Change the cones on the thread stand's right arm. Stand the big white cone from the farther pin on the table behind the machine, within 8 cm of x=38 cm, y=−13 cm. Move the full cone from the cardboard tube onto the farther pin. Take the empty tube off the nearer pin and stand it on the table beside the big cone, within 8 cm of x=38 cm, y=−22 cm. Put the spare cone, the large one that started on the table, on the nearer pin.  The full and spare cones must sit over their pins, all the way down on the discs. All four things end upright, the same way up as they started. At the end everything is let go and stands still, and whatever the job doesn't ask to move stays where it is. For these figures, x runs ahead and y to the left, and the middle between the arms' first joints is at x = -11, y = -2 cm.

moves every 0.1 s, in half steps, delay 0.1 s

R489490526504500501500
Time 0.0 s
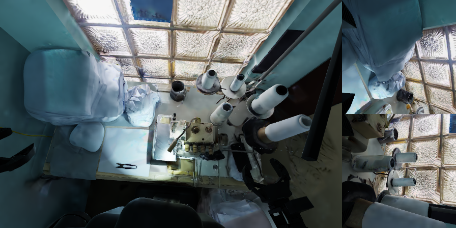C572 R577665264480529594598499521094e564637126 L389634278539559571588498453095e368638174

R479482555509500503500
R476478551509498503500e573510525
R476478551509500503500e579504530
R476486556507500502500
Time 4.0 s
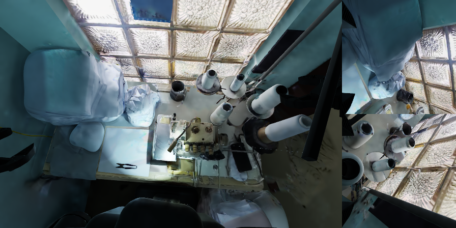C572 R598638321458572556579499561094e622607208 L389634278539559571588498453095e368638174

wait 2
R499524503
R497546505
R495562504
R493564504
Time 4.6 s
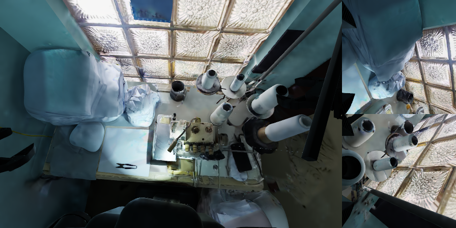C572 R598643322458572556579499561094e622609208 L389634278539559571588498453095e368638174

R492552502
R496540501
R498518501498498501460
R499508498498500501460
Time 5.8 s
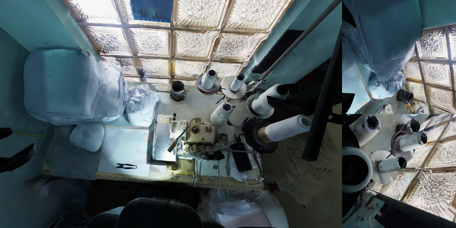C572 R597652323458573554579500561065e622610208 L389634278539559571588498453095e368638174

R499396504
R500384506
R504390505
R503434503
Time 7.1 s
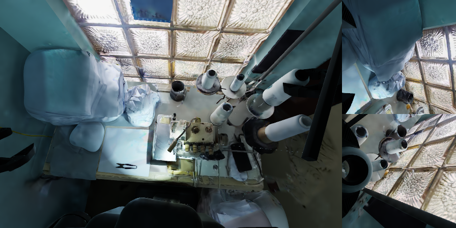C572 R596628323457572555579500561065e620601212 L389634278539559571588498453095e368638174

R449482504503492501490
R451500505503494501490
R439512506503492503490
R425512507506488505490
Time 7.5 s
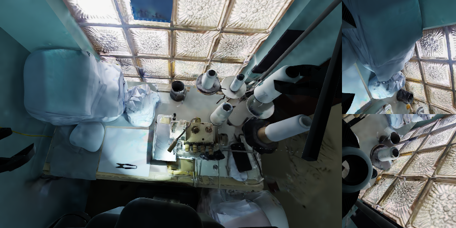C572 R585626324453570554576500565065e619599213 L389634278539559571588498453095e368638174

R427518508505490503490
R428528506503492501490
R428530506501490502490
R454520502501492502490
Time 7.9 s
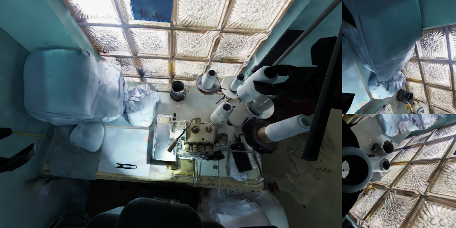C572 R571629326448567553571500570065e619599215 L389634278539559571588498453095e368638174

R456522501500494500490
R442526503500494500490
R427532502497490499490
R454522502499494498490
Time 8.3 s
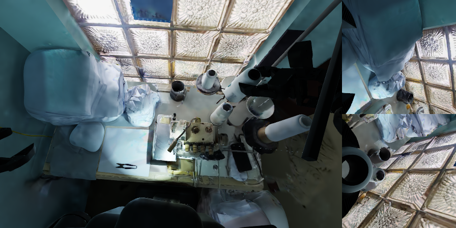C572 R560634327445566551568500573065e618599218 L389634278539559571588498453095e368638174

R456524499499494498490
R444530501498492501490
R428536497497490499490
R458526499
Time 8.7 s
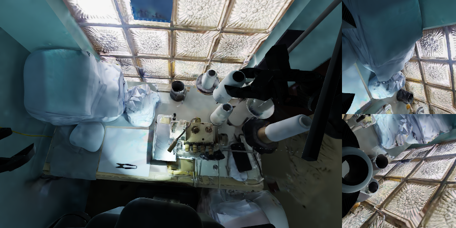C572 R551637327443567548565500576065e616598222 L389634278539559571588498453095e368638174

R457528497497494499490
R447536498497492499490
R435546493497490497490
R461532495497494499490
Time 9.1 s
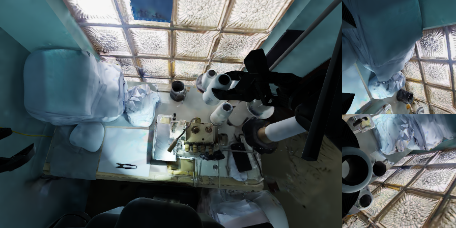C572 R539644327442568545560499580065e614596227 L389634278539559571588498453095e368638174

R461536495497494499490
R453544498497492499490
R443556493495490497490
R465538494
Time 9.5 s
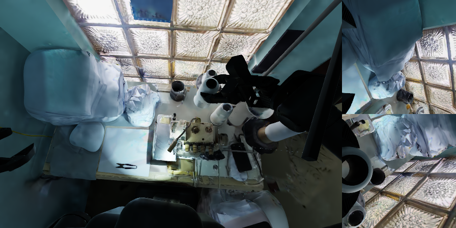C572 R530652327441569541556499583065e611596233 L389634278539559571588498453095e368638174

R465540496497494499490
R458548501499494498490
R453564498497492497490
R472542498497494499490
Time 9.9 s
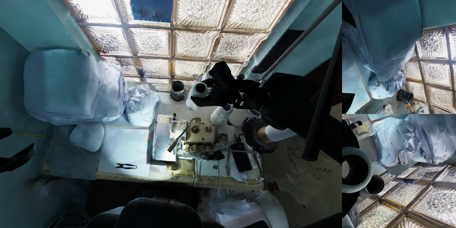C572 R522660327440571537552500585065e608597239 L389634278539559571588498453095e368638174

R475544501499494498490
R470552505500494500490
R462570499497492499490
R479546500
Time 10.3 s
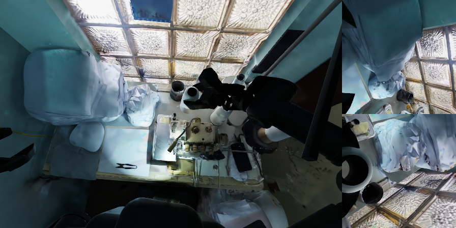C572 R515670327438571534548500588065e604600244 L389634278539559571588498453095e368638174

R484548501499496498490
R480558504500494500490
R479572498497492499490
R487558498497494499490
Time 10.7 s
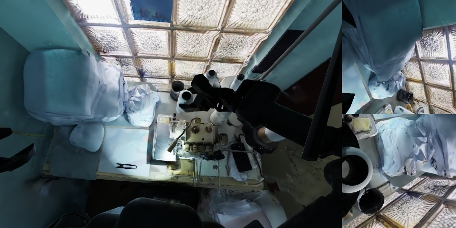C572 R511680328438572531544499590065e601604249 L389634278539559571588498453095e368638174

R491546499
R496534499498498501490
R497528499500496500490
R500514500500498500519
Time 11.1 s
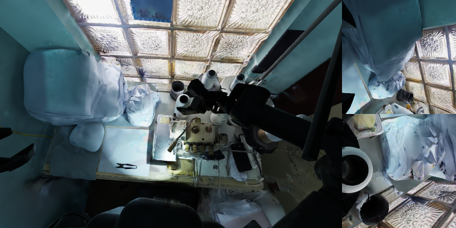C572 R509688327437572529542500591065e599607252 L389634278539559571588498453095e368638174

R499508498498500501519
R499504498498500501517
R499504498500500500508
R499504498
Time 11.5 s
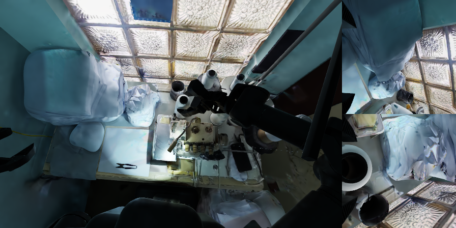C572 R509689328437572529541500591081e599608252 L389634278539559571588498453095e368638174

R501506497
R501504496
hold
R504492499
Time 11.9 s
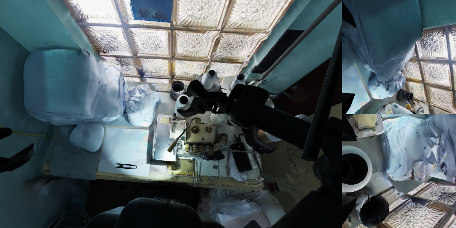C572 R509690327437572528541500591083e599608252 L389634278539559571588498453095e368638174

R504480499
R504460499
R503446497
R506436498
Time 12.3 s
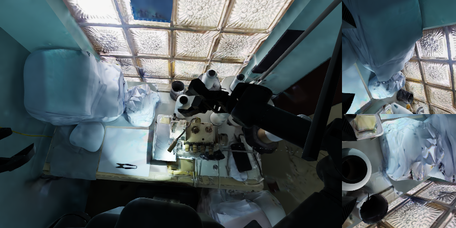C572 R510685327437572528541500591083e600606251 L389634278539559571588498453095e368638174

R508434498
R504456499
R500482500
hold
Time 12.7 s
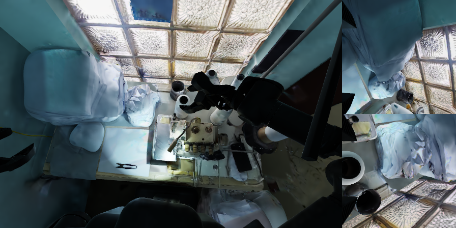C572 R511675327437572529541499591083e601602248 L389634278539559571588498453095e368638174

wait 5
R529482491501506502500
R557464482501512502500
R581446479503516503500
R586438473503516503500
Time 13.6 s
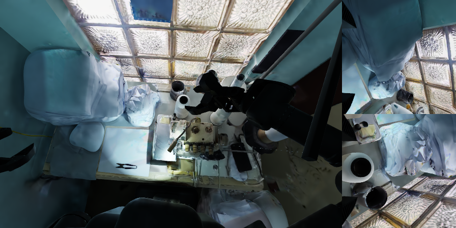C572 R519671324438571532546500589083e607601241 L389634278539559571588498453095e368638174

R591436469503518503500
R587434471504518505500
R589436470504518505500
R590436472504518505500
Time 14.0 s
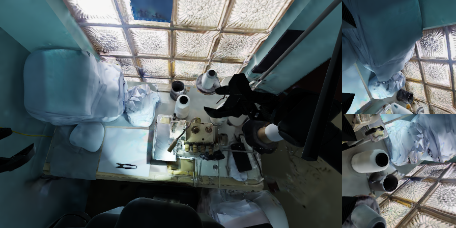C572 R536660319440570540556500583083e616602225 L389634278539559571588498453095e368638174

R590434472506518505500
R592434473508518504500
R579444477508514504500
R565454482506510505500
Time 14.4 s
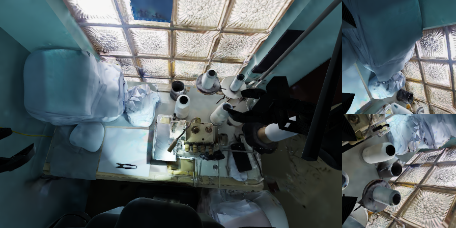C572 R557647311444566550567501574083e622610207 L389634278539559571588498453095e368638174

R560460483505510503500
R541472491504508501500
R541474489505508503500
R553472483506508505500
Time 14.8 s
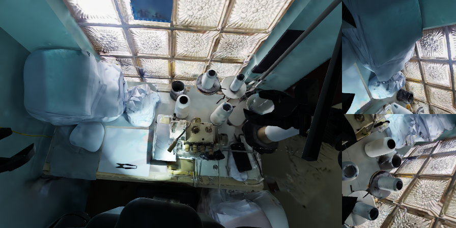C572 R567640308446564555571500570083e623615200 L389634278539559571588498453095e368638174

R564464482506510505500
R541474489505508503500
R544474488505508503500
R557474480505510503500
